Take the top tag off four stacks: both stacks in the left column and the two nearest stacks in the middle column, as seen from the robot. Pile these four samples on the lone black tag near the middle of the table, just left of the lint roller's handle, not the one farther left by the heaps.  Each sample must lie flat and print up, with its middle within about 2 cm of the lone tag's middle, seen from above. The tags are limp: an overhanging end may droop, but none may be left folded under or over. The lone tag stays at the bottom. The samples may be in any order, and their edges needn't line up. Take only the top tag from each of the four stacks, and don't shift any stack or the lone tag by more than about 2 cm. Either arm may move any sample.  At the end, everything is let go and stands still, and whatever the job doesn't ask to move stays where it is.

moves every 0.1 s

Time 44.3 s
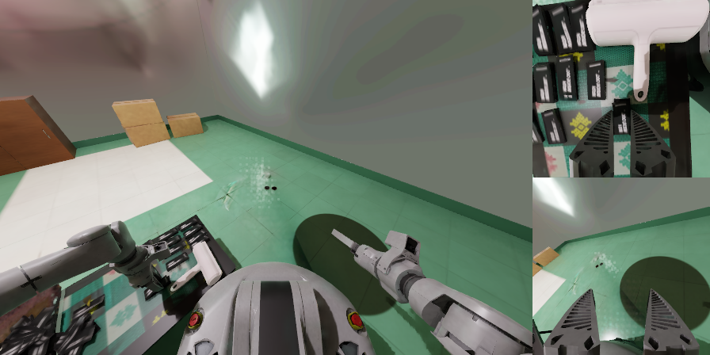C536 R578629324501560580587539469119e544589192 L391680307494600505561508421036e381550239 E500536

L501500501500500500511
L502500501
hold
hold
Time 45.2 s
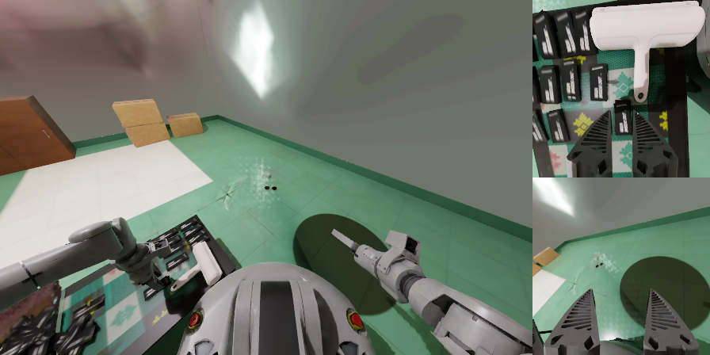C536 R578629324501560580587539469119e544589192 L393677310493600506561509421046e381549241 E500536

L511476538503501501500
L511489539
L508491541502500501500
L502489535503500501500
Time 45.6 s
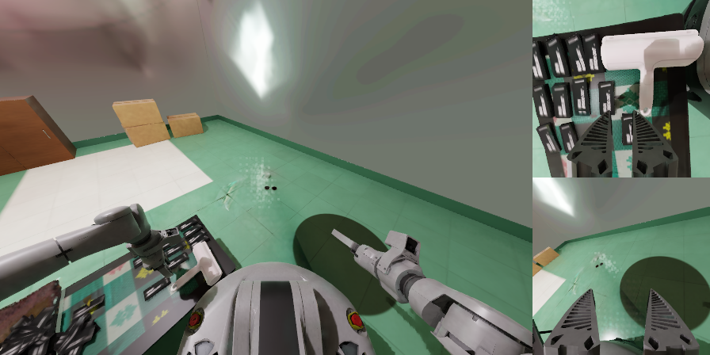C536 R578629324501560580587539469119e544589192 L397675318493600505559508420046e382549250 E500536

L501494531503500500500e504508514
L502505520
L505505520500501499500
L503503518
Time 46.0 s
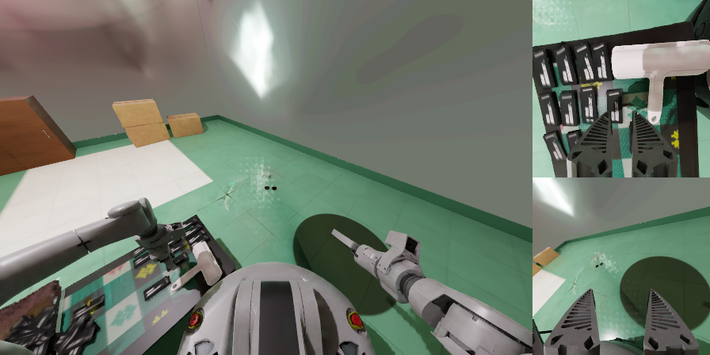C536 R578629324501560580587539469119e544589192 L398676326493600505559508420046e384553256 E500536

L502501517501500499500
L502502512
L501502509500501499500
L501502507e501497510
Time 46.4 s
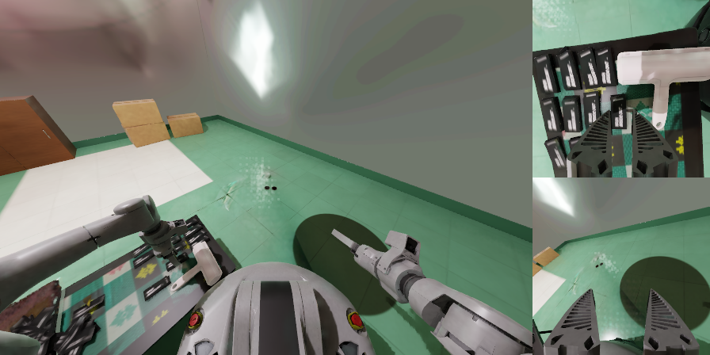C536 R578629324501560580587539469119e544589192 L399677330494600505560508420046e385555259 E500536

L501502508e501496510
L499499510
L500500509500500500500
L501501505
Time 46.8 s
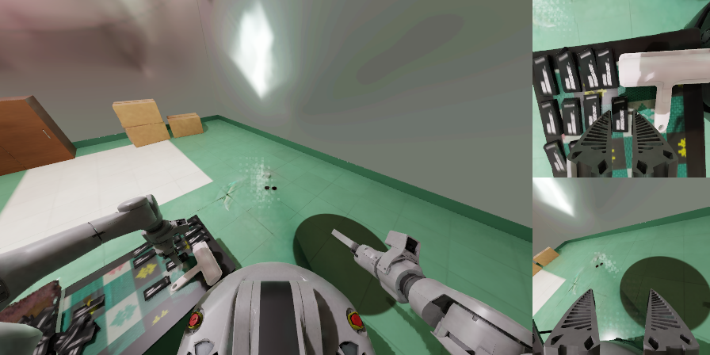C536 R578629324501560580587539469119e544589192 L400678331495600504559507420046e385554262 E500536

L500499505
L499499503
hold
hold
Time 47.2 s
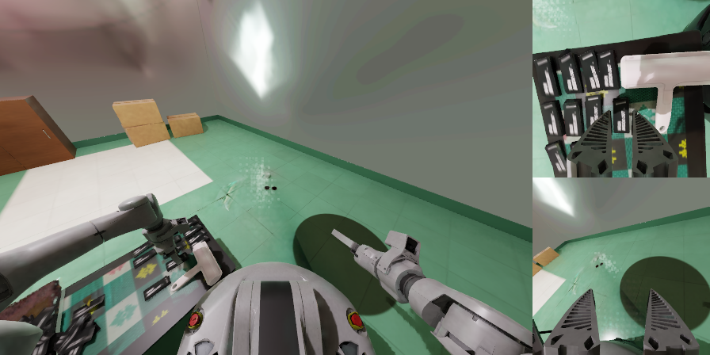C536 R578629324501560580587539469119e544589192 L400678332495600504560507420046e386554263 E500536

hold
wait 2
L500502500
L500505501
L500505501
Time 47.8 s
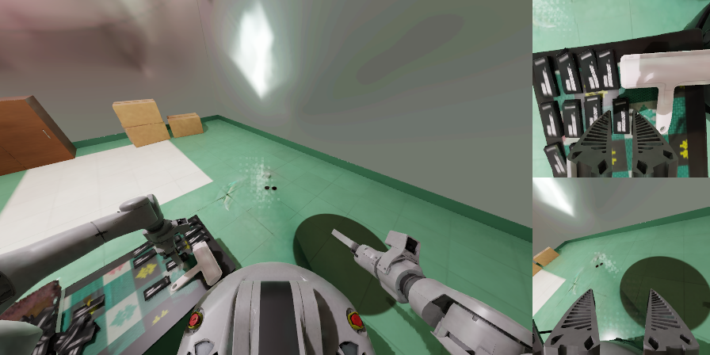C536 R578629324501560580587539469119e544589192 L400679332495600504559506420046e386555263 E500536

L500504502
L499505502
L499505502
L499504502e500496503
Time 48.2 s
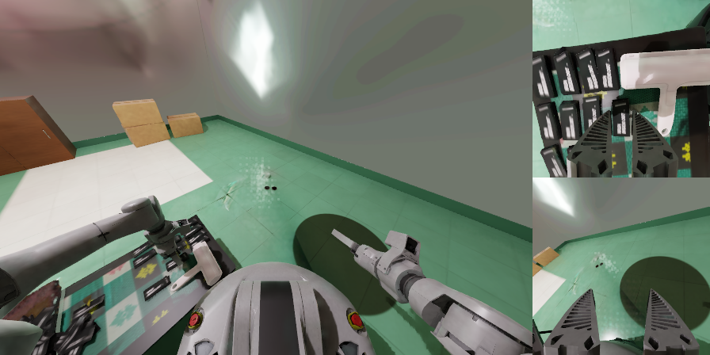C536 R578629324501560580587539469119e544589192 L400681332495600504559506420046e386556263 E500536

L499503502e499495503
L498500504
L499501502
L501502500
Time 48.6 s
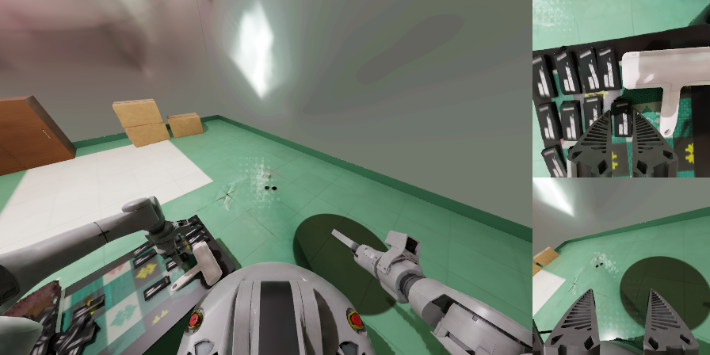C536 R578629324501560580587539469119e544589192 L399682333494600505559507420046e386555264 E500536

L502502500
L502502500
hold
hold
hold
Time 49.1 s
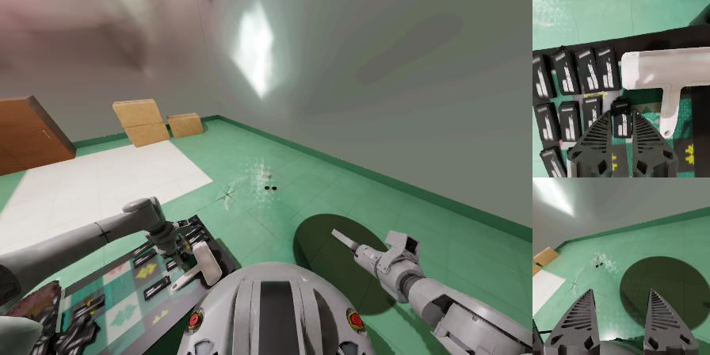C536 R578629324501560580587539469119e544589192 L399682333494600505559507420046e386555264 E500536

L500500500500500499480
L501499500500500499480
L499499500500500500490
L500500499500500500495
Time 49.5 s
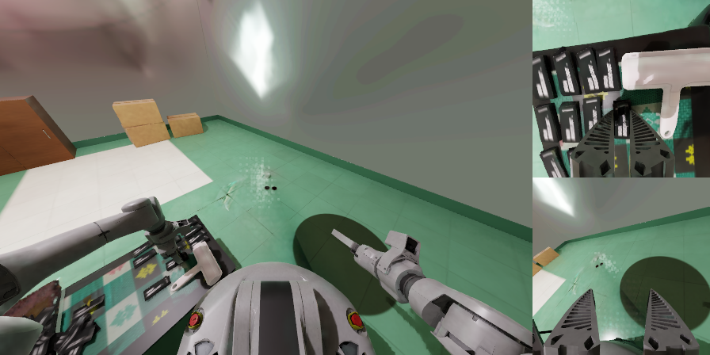C536 R578629324501560580587539469119e544589192 L399682333495600505559507420032e386555264 E500536

L500500499500500500495
L500500499500500500495
L500494500500500500505
L500489500
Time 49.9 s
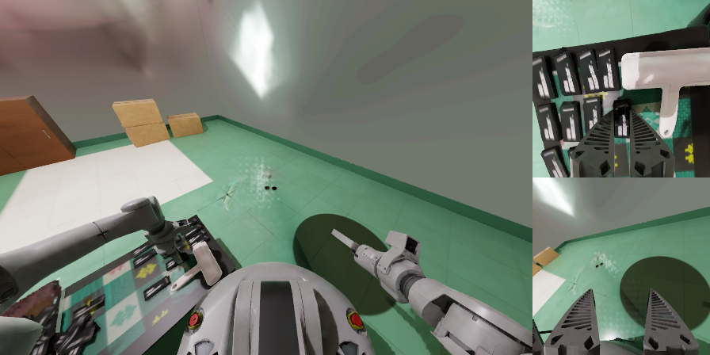C536 R578629324501560580587539469119e544589192 L399681333495600505559507419032e386555264 E500536

L500491499
L500496500
hold
hold
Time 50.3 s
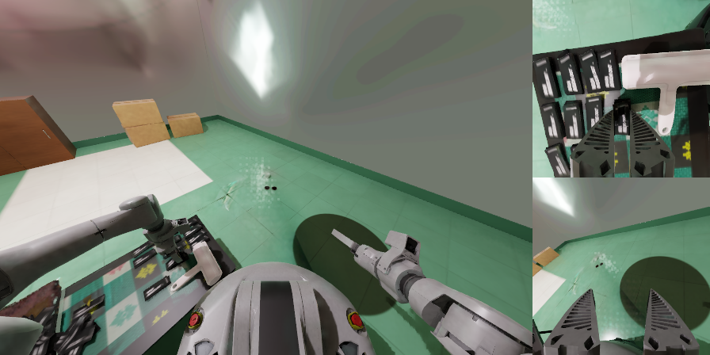C536 R578629324501560580587539469119e544589192 L399679333495600505559507419032e386553264 E500536

hold
hold
L500489499501500501500
L500477500503500502500
L491479487504500504500
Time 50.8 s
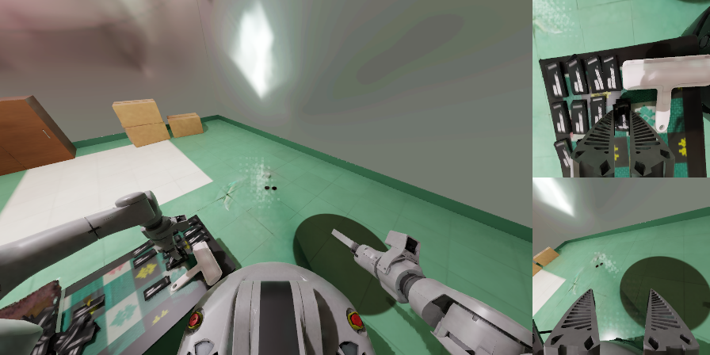C536 R578629324501560580587539469119e544589192 L399673334493599509559511420032e384550261 E500536

L482487474504499505500
L481497466502500504500
L480505460
L480509456497501501500e496493467
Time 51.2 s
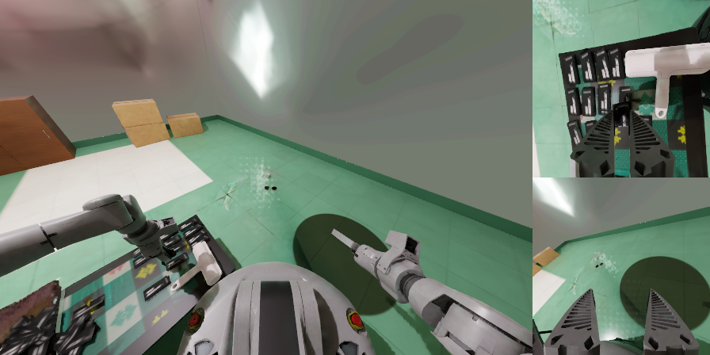C536 R578629324501560580587539469119e544589192 L391667328489598516560519422032e381541250 E500536

L483513456496501501500e497505468
L486517452495500499500
L484512457496500499500
L483512460496500499500
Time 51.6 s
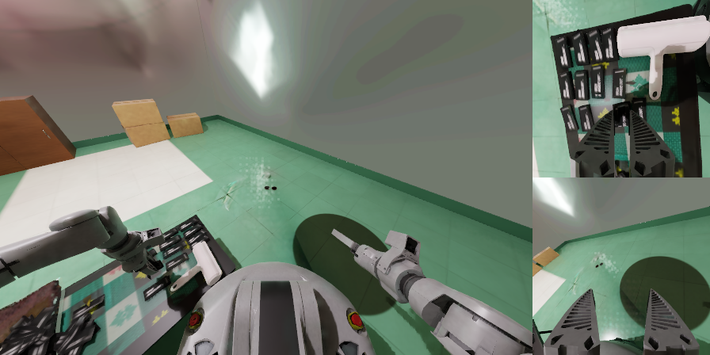C536 R578629324501560580587539469119e544589192 L385668317489598514560517422032e380541239 E500536

L483512461496500499500e500509468
L480510463e501509466
L485509469498499499500
L500511473
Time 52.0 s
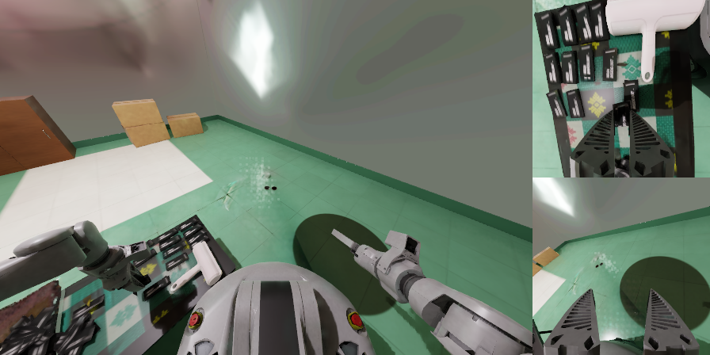C536 R578629324501560580587539469119e544589192 L379671303490599510561514422032e380544228 E500536

L512510482
L515509495499500499500
L513509505498500498500
L511504516
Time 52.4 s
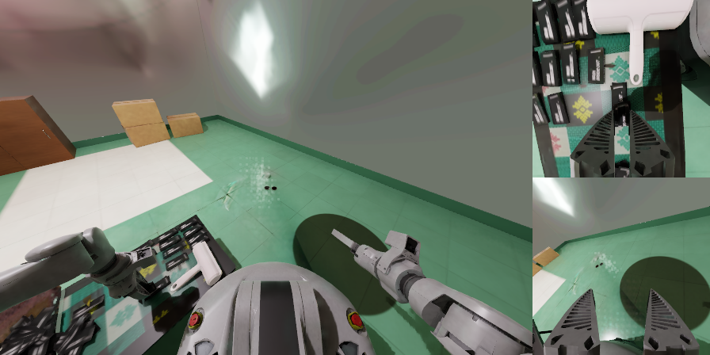C536 R578629324501560580587539469119e544589192 L385675299493600507561510421032e381545228 E500536

L510501519499500500500
L506500514
L502499516501500500500
L504503510
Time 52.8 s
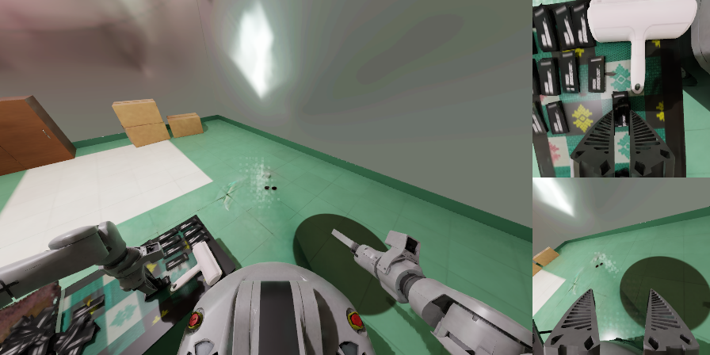C536 R578629324501560580587539469119e544589192 L389677304494600505561508421032e381546235 E500536

L504503510500500499500
L502502508
L501501508e502509504
L502503506e502511502
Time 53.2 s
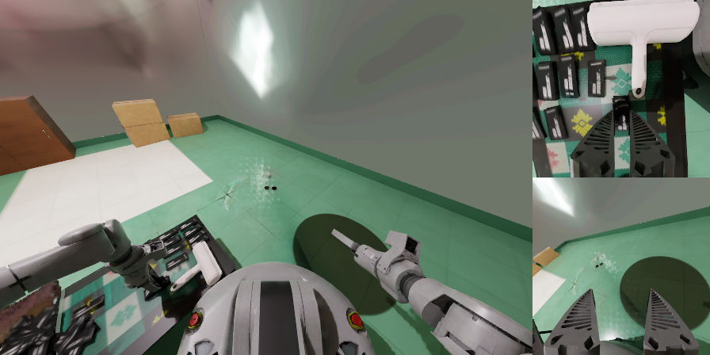C536 R578629324501560580587539469119e544589192 L391678306495600505561507421032e381548238 E500536

L502503506
L501503505
L500503505
L498502504
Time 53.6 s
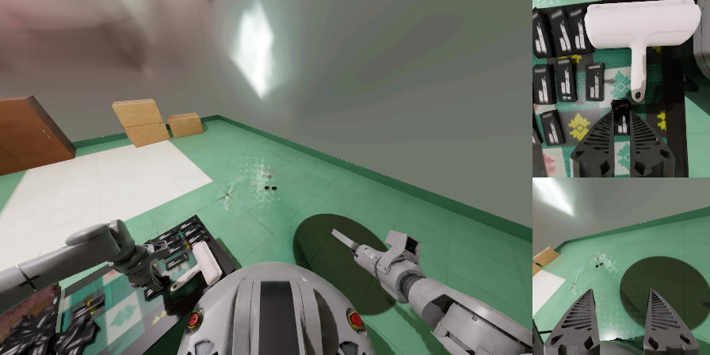C536 R578629324501560580587539469119e544589192 L393679307496600504561506421032e381550239 E500536

L497500504
L497500502
L497500502
L497500501
L497500501
L497500501
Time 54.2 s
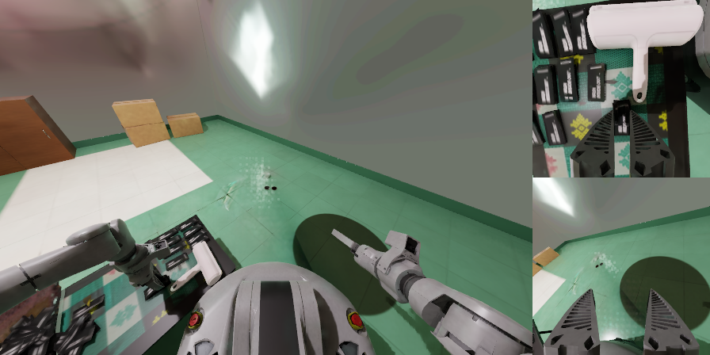C536 R578629324501560580587539469119e544589192 L392679307495600505561507421032e381550239 E500536

hold
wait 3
L500500500499500500516
L500500500499500500516
L500499500500500500512
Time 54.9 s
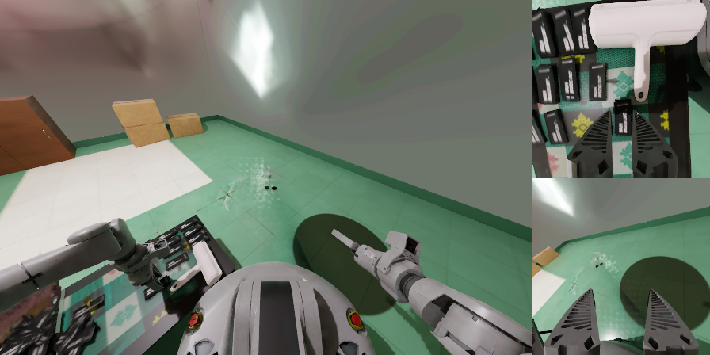C536 R578629324501560580587539469119e544589192 L391679308494600505561507421046e381550239 E500536

L501500499
L502502497
L502501499
hold
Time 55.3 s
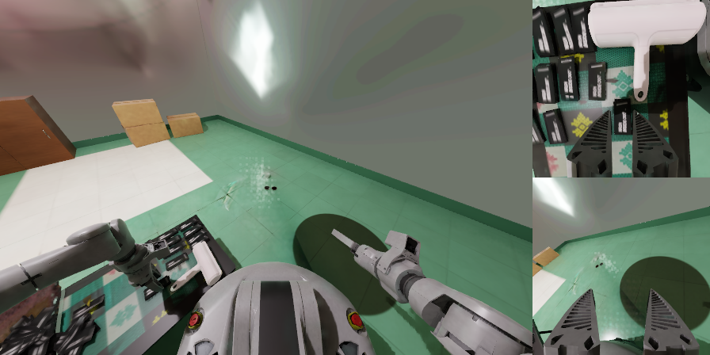C536 R578629324501560580587539469119e544589192 L391679307495600505561507421047e381549240 E500536

L501498501
L501496500
L500484516501500501500
L500474530501501501500
L500477543503501502500
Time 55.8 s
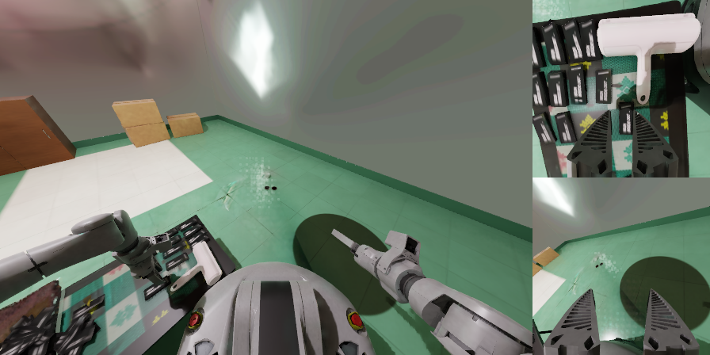C536 R578629324501560580587539469119e544589192 L392674313494600505560508420047e381548244 E500536

L498486546504501502500
L497488549505500502500
L496491551504500501500
L498495549502500499500
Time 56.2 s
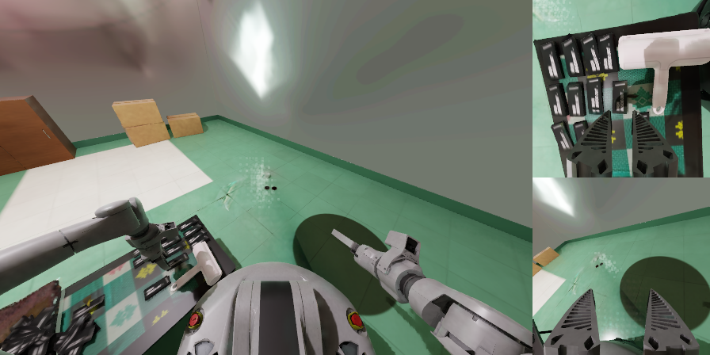C536 R578629324501560580587539469119e544589192 L391674326492600505559509420047e383550255 E500536

L499495549502501498500
L500494538
L501499529501501499500
L501505521e506501522
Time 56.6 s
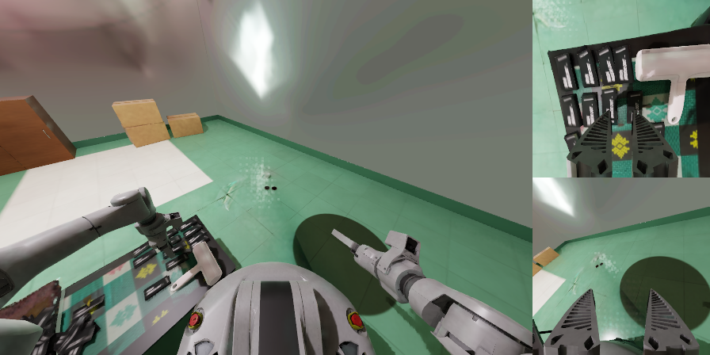C536 R578629324501560580587539469119e544589192 L391675337493600505558508419047e386554264 E500536

L502503522e506498521
L499498523501500499500
L500500517
L500501513
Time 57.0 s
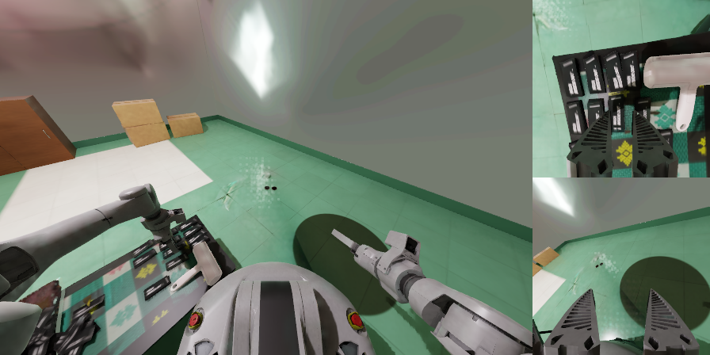C536 R578629324501560580587539469119e544589192 L391676343494600505559508419047e388554270 E500536

L501502509
L501503507e502493510
L500503507500501499500e502492511
L496496513
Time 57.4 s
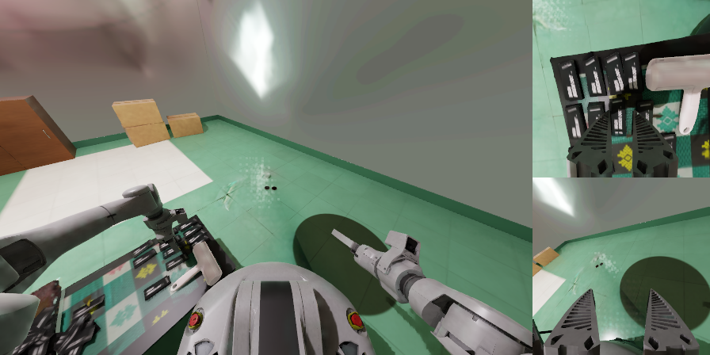C536 R578629324501560580587539469119e544589192 L391677346494600505558507419047e389553273 E500536

L498499511
L502502505
L501500503
Le500495504
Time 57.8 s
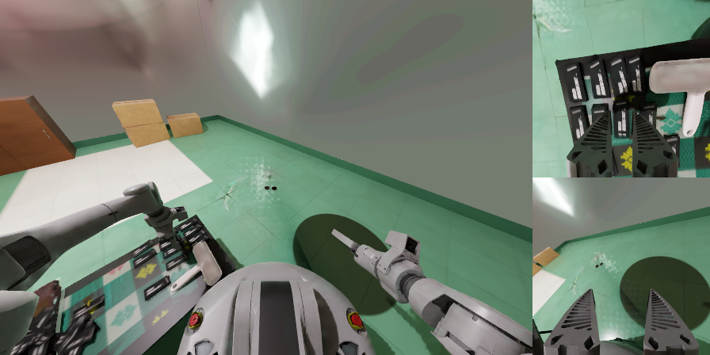C536 R578629324501560580587539469119e544589192 L391678347495600505558507419047e389552274 E500536

Le500495504
L499497504
L501499502
L501502499
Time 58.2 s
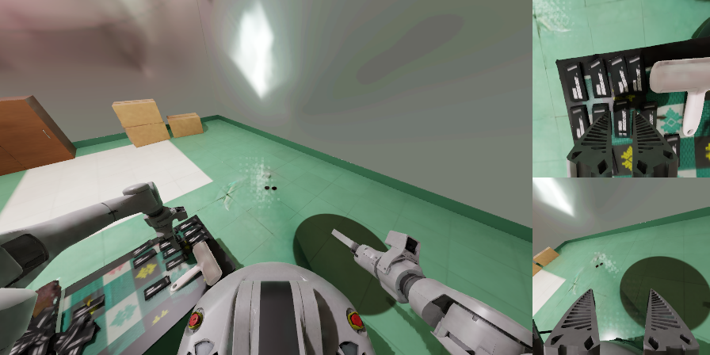C536 R578629324501560580587539469119e544589192 L391677348495600505558507419047e389551275 E500536

hold
hold
hold
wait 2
L500502500
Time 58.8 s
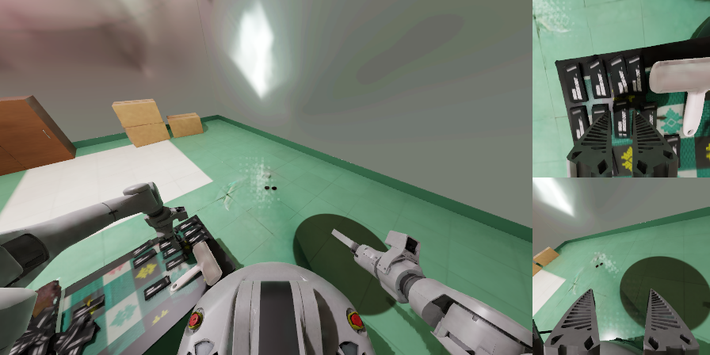C536 R578629324501560580587539469119e544589192 L391677348495600505558507419047e389551275 E500536

L500504500
L500505500
L501506500
L501507500e502498507
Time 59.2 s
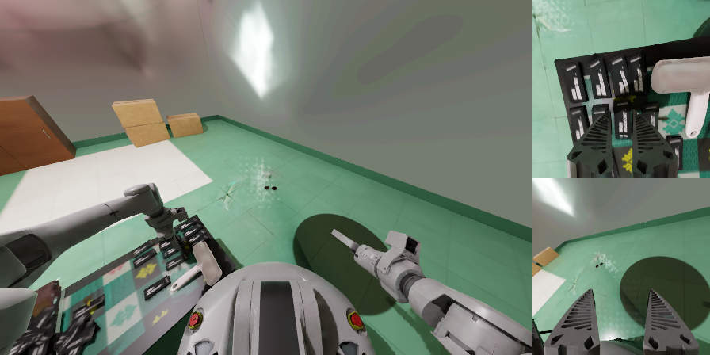C536 R578629324501560580587539469119e544589192 L391679348495600506558508419047e389552275 E500536

L501507500e502497507
L498500505
L499501503
L500503500
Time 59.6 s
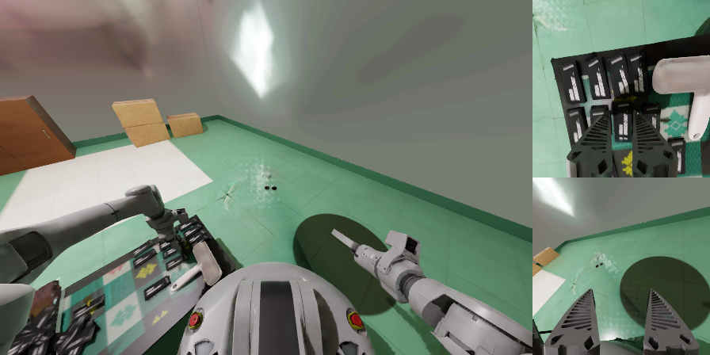C536 R578629324501560580587539469119e544589192 L391681348495600505558508419047e390551277 E500536

L501503500
L501503500
L501503500
L501502500
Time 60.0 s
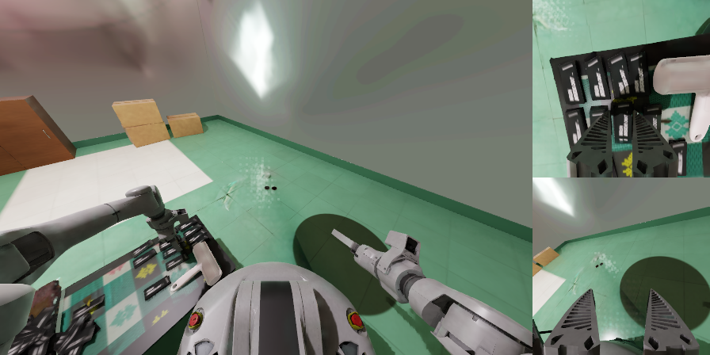C536 R578629324501560580587539469119e544589192 L391682348495600505558507419047e390552277 E500536

hold
hold
hold
L500501500499500500480
L500500500499500500480
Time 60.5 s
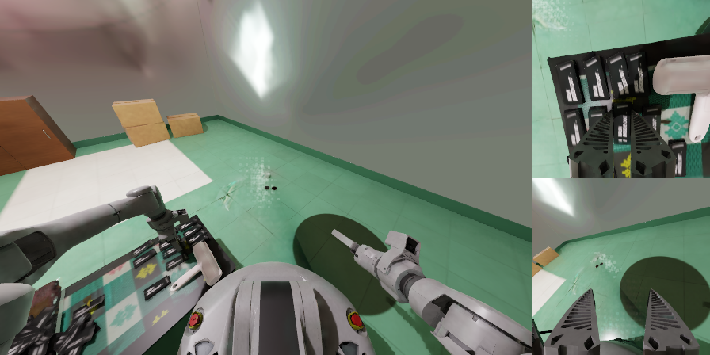C536 R578629324501560580587539469119e544589192 L391682348495600505558507419035e390552277 E500536

L500499501500500500489
L499500500500500500494
L499500499500500500494
L500500500500500500494
L500500500500500500504
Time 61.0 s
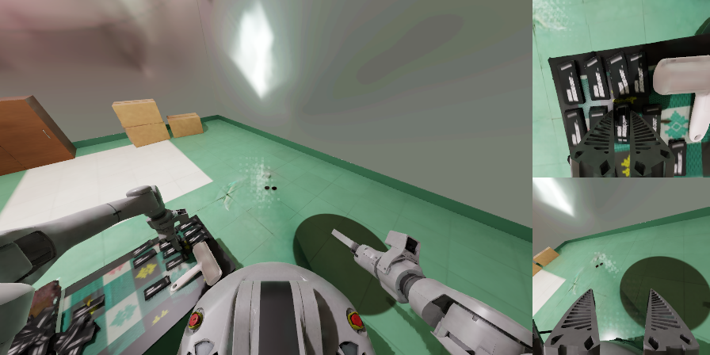C536 R578629324501560580587539469119e544589192 L391682348495600505558507419033e390552277 E500536

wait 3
L500494500
L500488500
L499490500
L499496500
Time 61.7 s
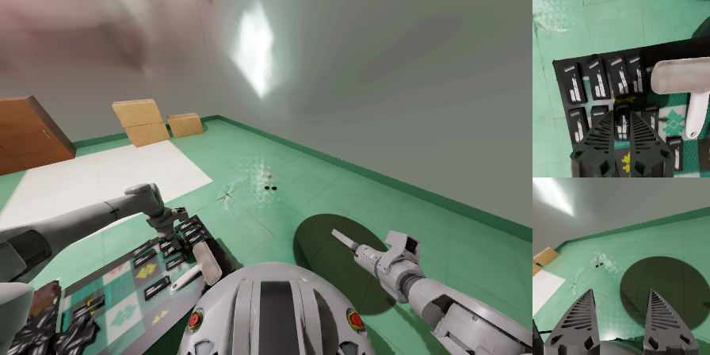C536 R578629324501560580587539469119e544589192 L391679348495600505558507419033e390550277 E500536

hold
hold
hold
L499487499501499501507
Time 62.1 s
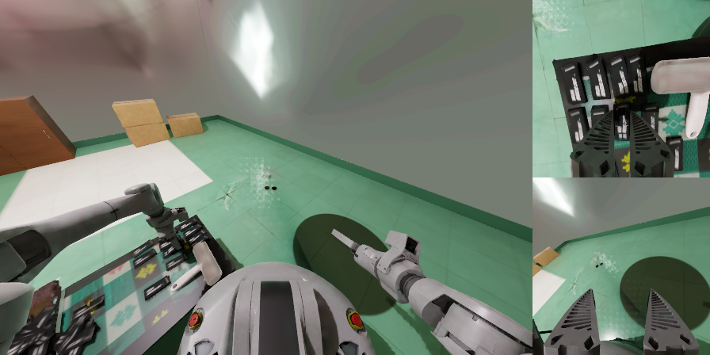C536 R578629324501560580587539469119e544589192 L391679348495600505558507419033e390550277 E500536

L500475500503499502500
L495477485504499503500
L490485470504500504500
L488494464502500504500
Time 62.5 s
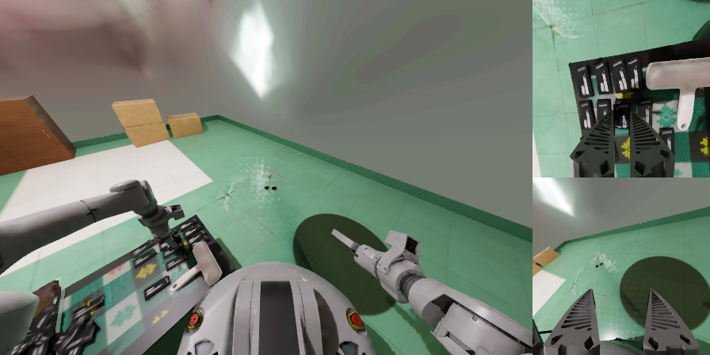C536 R578629324501560580587539469119e544589192 L390669345491599512558515420033e384542268 E500536

L487500460
L487503458
L487504462498499501500
L487503464e498490474
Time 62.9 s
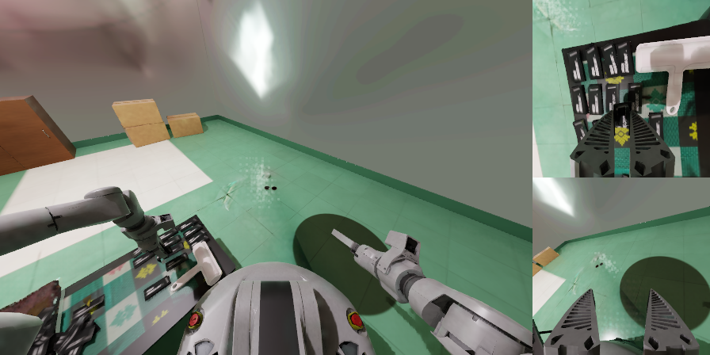C536 R578629324501560580587539469119e544589192 L386667334489598514559518421033e382534259 E500536

L489504461
L491515445496500500500e498502464
L488519433494499500500e496508455
L485519427494499499500e494515446
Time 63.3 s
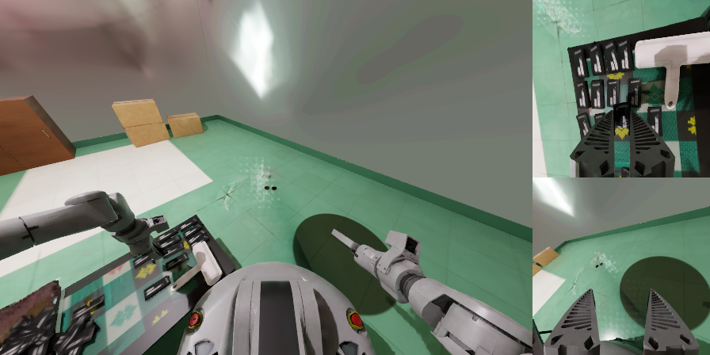C536 R578629324501560580587539469119e544589192 L384665329489598516559520422033e381534249 E500536

L485519427494499499500e494518445
L483519424493498499500e495517443
L486520426493498499500e498514448
L494515447495498498500
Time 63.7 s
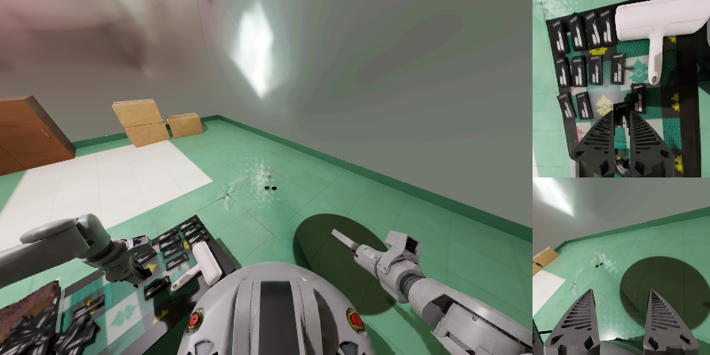C536 R578629324501560580587539469119e544589192 L377669307489599511560516422033e380540232 E500536

L508513467497499498500
L517512478
L518510492499500499500
L514509503498500498500
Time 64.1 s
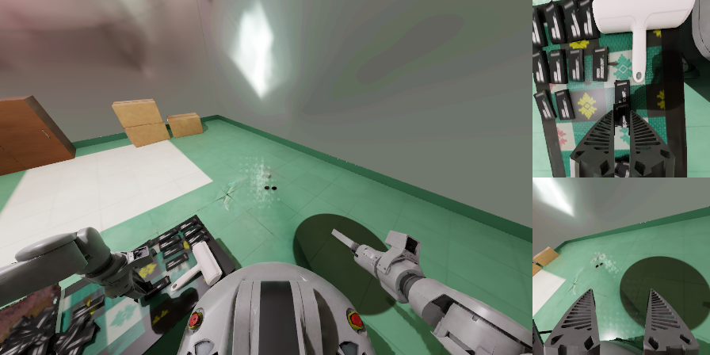C536 R578629324501560580587539469119e544589192 L384674300492599508561511421033e380542228 E500536

L514505514498500498500
L511502517499500499500e501509520
L505499515e501510510
L504500514500499499500
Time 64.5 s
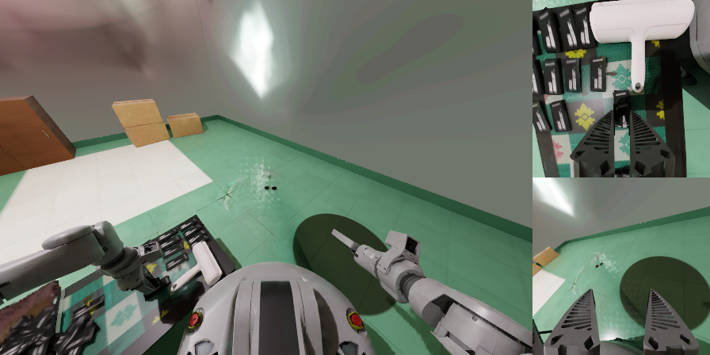C536 R578629324501560580587539469119e544589192 L388675304494600506560509421033e380544234 E500536

L505504508
L505502510
L503501508500500500500
L502502506e501510503
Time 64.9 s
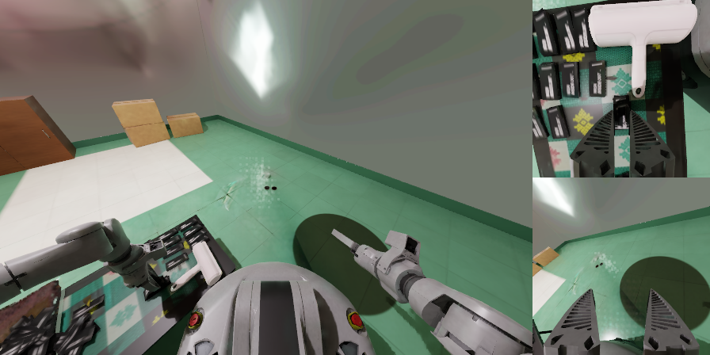C536 R578629324501560580587539469119e544589192 L390677306494600505560507420033e381545238 E500536

L502503505e502513501
L503504505
L502503504
L501504503
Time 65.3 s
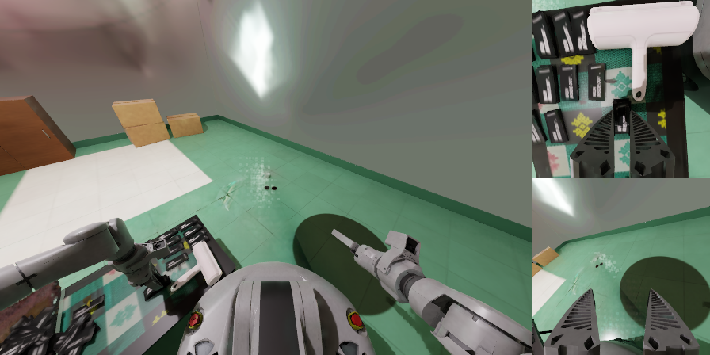C536 R578629324501560580587539469119e544589192 L392678307495600505560507420033e381548239 E500536

L499503503
L498501503
L497500501
L498501500
